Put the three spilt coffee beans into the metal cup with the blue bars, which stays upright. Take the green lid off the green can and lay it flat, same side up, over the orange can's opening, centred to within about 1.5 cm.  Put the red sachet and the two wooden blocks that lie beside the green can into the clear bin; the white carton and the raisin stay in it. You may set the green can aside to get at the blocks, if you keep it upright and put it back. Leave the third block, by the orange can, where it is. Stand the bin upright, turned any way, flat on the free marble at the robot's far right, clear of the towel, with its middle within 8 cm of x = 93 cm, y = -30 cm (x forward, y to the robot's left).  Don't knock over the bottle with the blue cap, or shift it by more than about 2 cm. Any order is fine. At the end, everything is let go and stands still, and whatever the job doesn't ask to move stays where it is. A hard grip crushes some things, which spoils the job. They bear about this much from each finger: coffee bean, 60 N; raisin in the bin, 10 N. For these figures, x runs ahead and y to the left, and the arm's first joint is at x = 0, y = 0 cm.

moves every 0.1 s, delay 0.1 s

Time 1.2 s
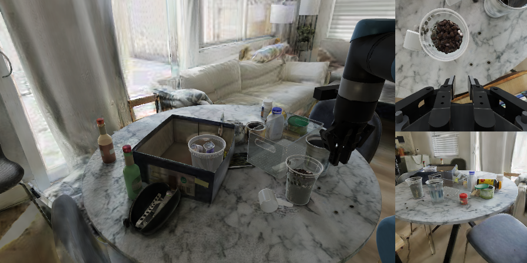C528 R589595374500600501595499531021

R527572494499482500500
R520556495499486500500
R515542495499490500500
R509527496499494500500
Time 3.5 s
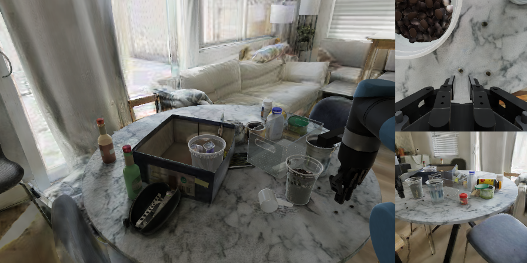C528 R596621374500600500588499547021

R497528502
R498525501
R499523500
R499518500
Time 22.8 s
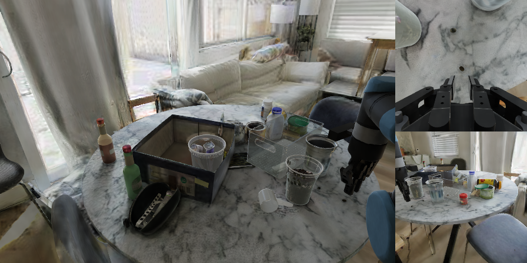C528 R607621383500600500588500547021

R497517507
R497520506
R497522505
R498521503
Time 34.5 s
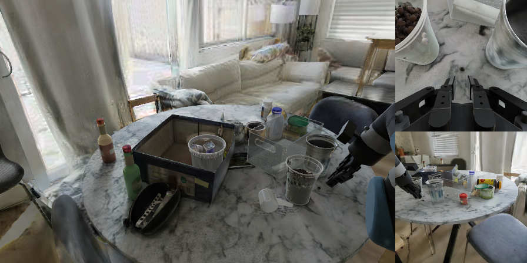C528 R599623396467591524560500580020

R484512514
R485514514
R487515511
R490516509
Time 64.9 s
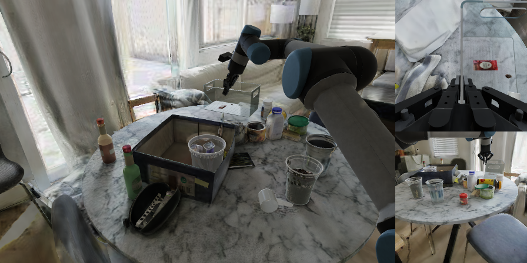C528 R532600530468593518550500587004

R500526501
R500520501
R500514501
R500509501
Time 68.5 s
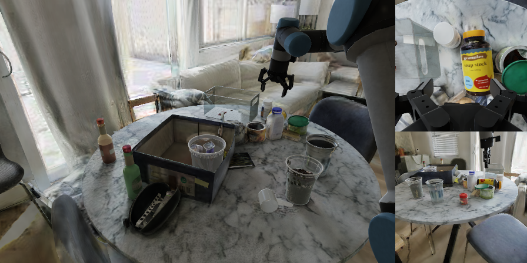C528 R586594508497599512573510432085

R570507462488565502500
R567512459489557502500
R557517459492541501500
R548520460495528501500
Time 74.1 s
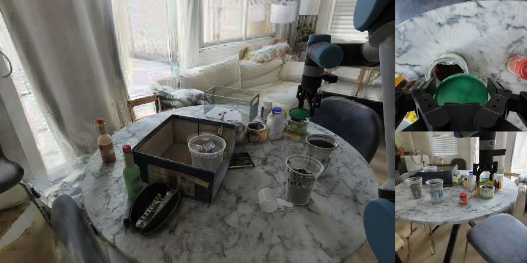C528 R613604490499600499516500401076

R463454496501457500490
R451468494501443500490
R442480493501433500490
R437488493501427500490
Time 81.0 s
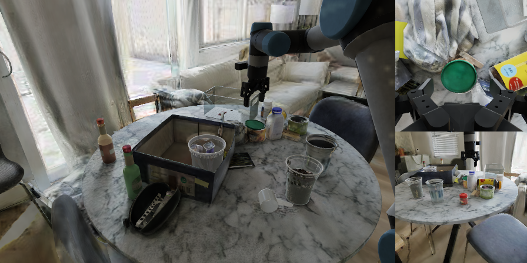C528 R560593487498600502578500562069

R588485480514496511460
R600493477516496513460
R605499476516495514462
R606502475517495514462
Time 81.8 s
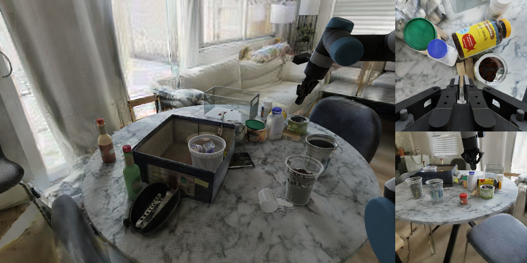C528 R604593478477594524574500568007

R532564480504499503500
R521565483
R513554486
R508543489
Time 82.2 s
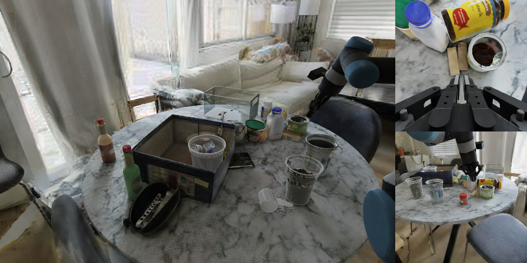C528 R612607474475593528573499568007

R504530492
R502520495
R500513496
R499509497
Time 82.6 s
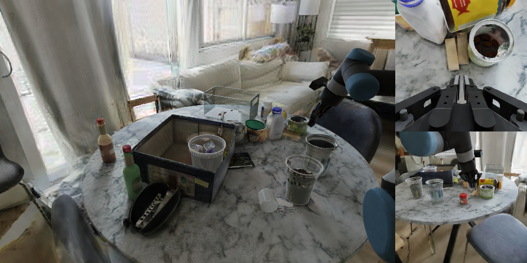C528 R614613472475593528573499568007

R499507498
R499506498
R499505498
R499503498
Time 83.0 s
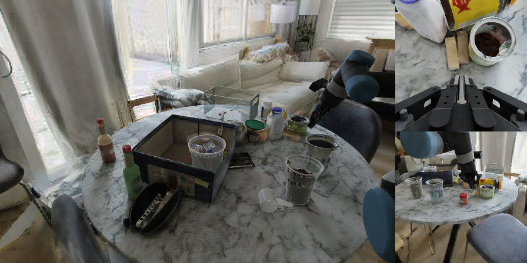C528 R614614472475593527573500568007

R499502499
hold
hold
hold
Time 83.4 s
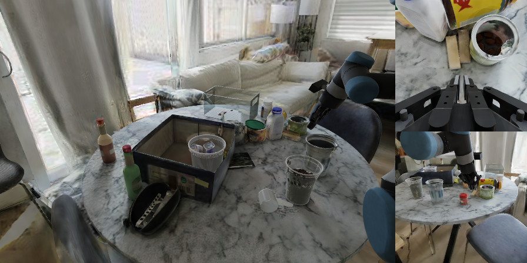C528 R613615472474593527573500568007

hold
R496501503501498501500
R491503505501496501500
R480510510502491503500
R469516515503486504500
R466524518503486503500
R467529519503488503500
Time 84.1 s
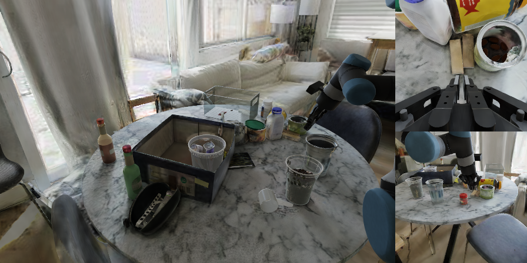C528 R608618474470592526567501574007

R474528516503492502500
R482525513502495501500
R489519509
R494515506
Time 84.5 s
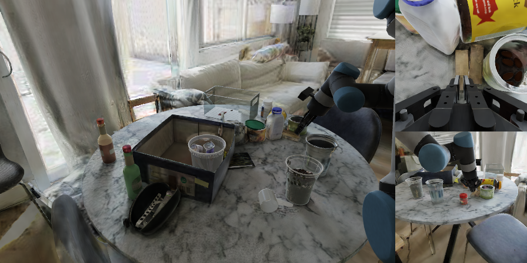C528 R602625477467591526562501578007

R497509504
R498505503
R499502502
R499501502
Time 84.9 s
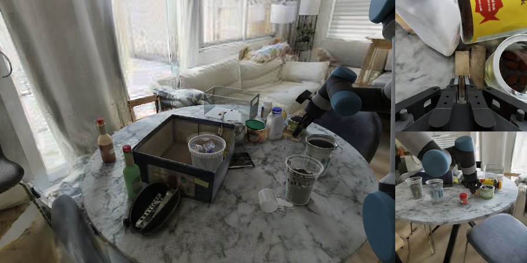C528 R602627478467591526562500578007

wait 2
R503501498
R506501495
R512501490
R516501486
R520501483
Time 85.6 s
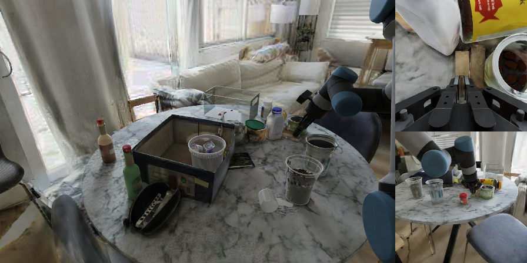C528 R603627477466590526562500579007

R522501481
R521501482
R519501484
R514501488
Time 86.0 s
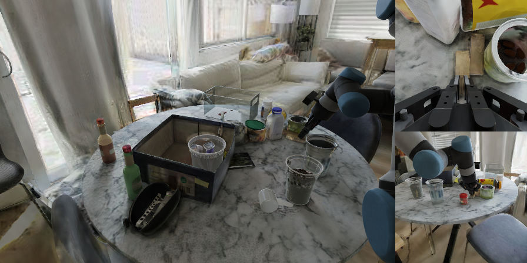C528 R608627473466590526562500579007

R509501492
R506494495499501499529
R504486496498501499529
R503481497497501497529
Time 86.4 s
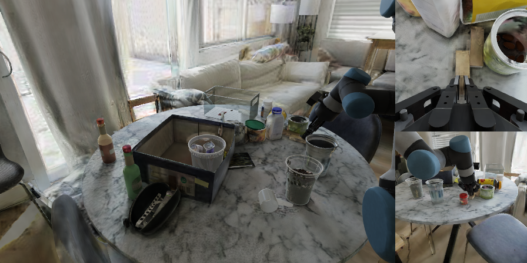C528 R610626472467591526562500579008

R502477498496500495528
R502480500497500496514
R501485501498500496500
R501489501
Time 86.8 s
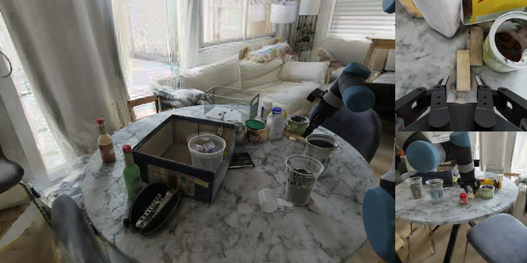C528 R610622471469592523562501578036

R500493501
R500494501
R500495501
R500496501
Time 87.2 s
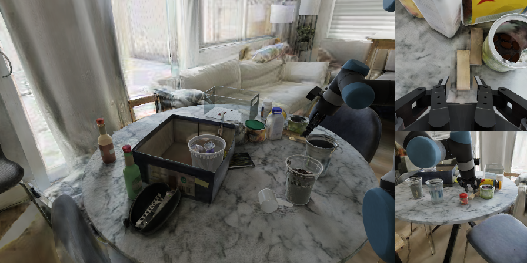C528 R610621471471593523562500578036

R500497501
R500498501
hold
hold
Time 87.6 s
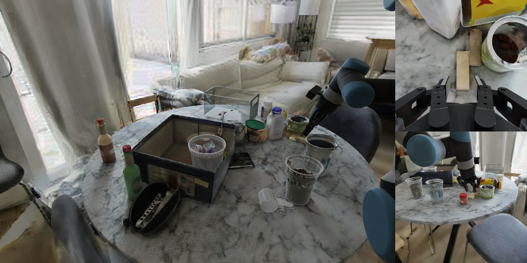C528 R610620471471593523562500578036

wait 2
R500507501
R499514502
R498522504500501501500
R497528505
R496527505
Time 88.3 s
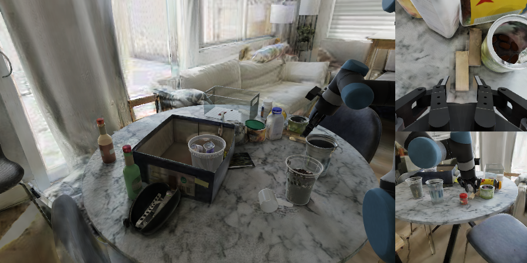C528 R610623472471593523562500578036

R496524504
R496518503
R497512502
R498508501
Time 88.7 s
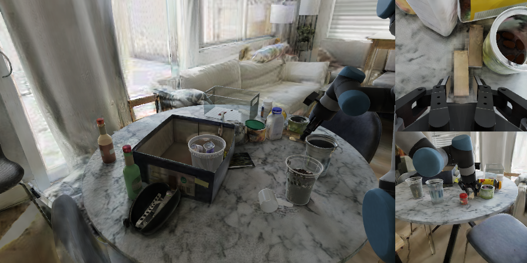C528 R609628473471593524563500578036

R499505500
R499504500
R500503500
R500502500
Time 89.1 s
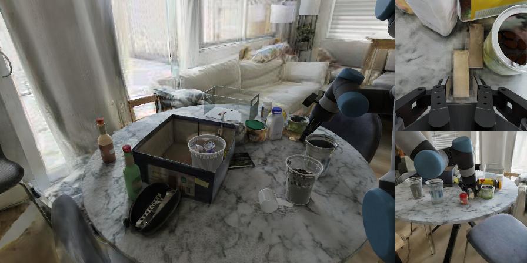C528 R609629473471593524563500578036

hold
hold
hold
hold
R500499500500500500464
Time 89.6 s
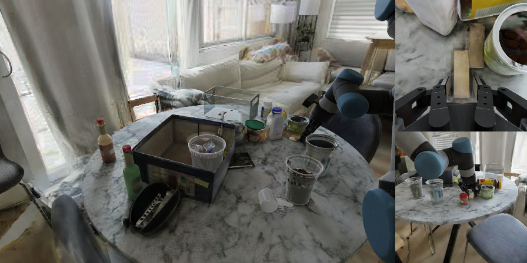C528 R609629473471593523563500578036

R500499500500500500464
R500499500500500500464
hold
R500500499500500500478
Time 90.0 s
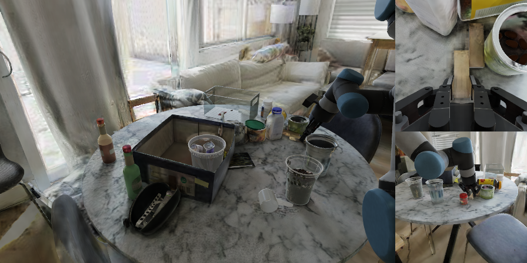C528 R609629473471593523563500578022

R500500499500500500478
R500500500500500500478
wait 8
R502494498
R503489497
R508473493
R512459490
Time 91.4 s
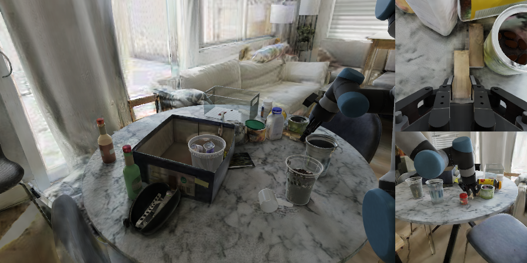C528 R609628473471593524563500578022

R511440491
R509425493
R502417500
R496414508
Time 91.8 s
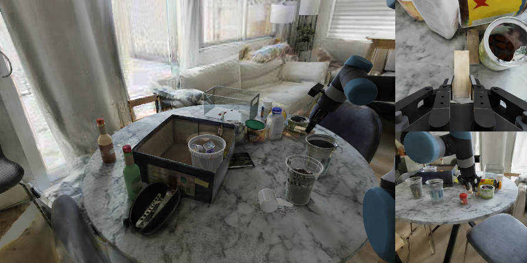C528 R612613471470593523563500578022

R484425522500499499490
R474437534500498499490
R461457551500497499490
R450472563500496500490
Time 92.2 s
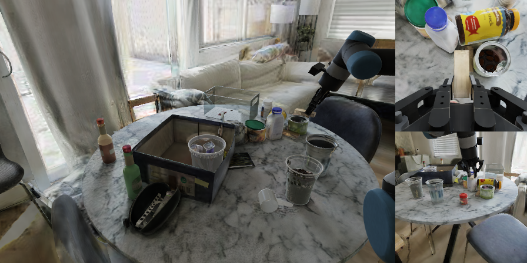C528 R608596476471593523562500578022

R443485573500495500490
R438493579500494500490
R435497582500494500490
R434499583500494500490
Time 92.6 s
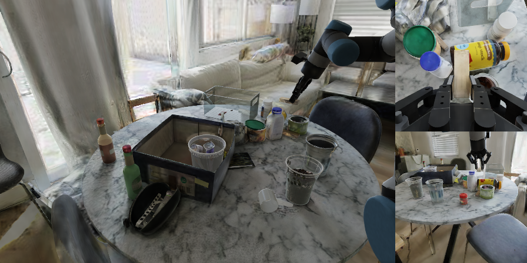C528 R594592494470593522559500581022

R433500583500494500490
R433501583499494500490
R435502580499494500490
R438502577499494500490
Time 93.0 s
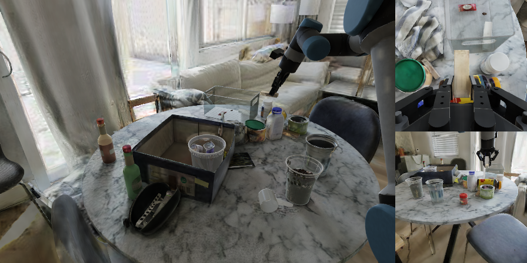C528 R578591514468593520554500584022

R445503567499495500490
R452503558500496500490
R464504543500497500490
R473504532
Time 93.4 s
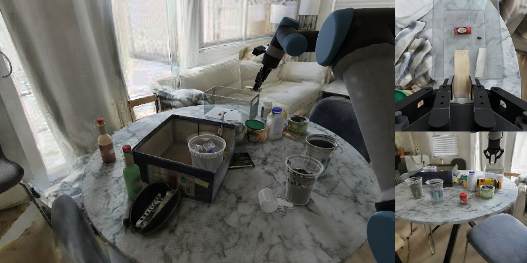C528 R565590530467593519551500586022

R483504520
R490504511
R494504506
R497504503
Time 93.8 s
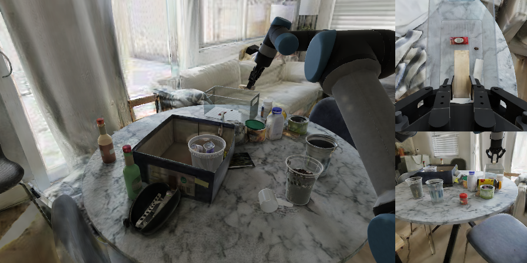C528 R561590534467593519550500587022

R498504501
R499504501
R499504500
R500503500
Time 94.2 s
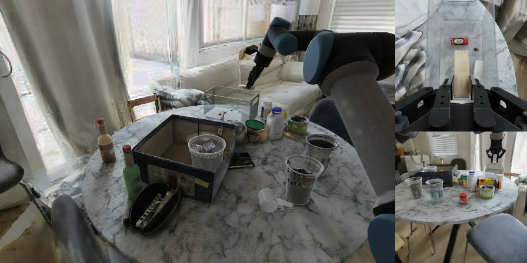C528 R561591535467593519550500587022

R500502500
hold
hold
hold
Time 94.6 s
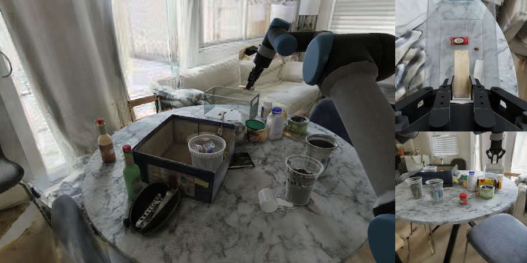C528 R561592535467593518550500587022

hold
R498505501
R496510502
R490526505
R485541508
R480557511
R476567513
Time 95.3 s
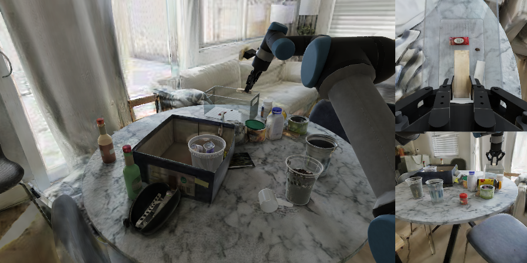C528 R558598536467593518550500587022

R475569514
R475568514
R479557512
R483547510
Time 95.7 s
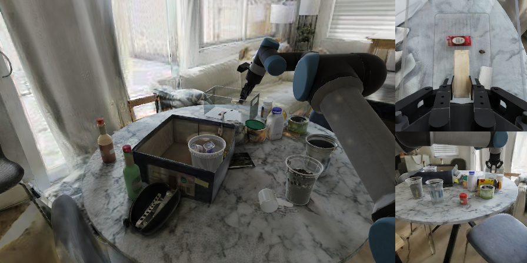C528 R552615539467593518550501587022

R487535507
R490527506
R494518504
R496511503
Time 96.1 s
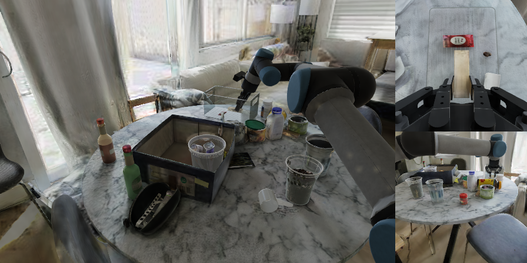C528 R549623540467593518550501587022

R498506502
R499502501
hold
hold
